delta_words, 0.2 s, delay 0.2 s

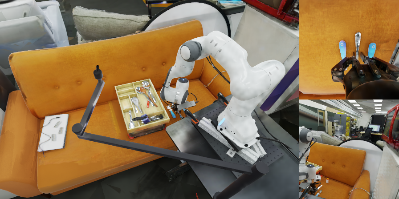R 232 1251 881, 3 100 -4, -94 1 -33, 25. Camera 1265, 0 78 63, 100 0 0

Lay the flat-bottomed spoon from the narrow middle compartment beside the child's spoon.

R left 1 up 73 away 2 tipaway 0 close 1
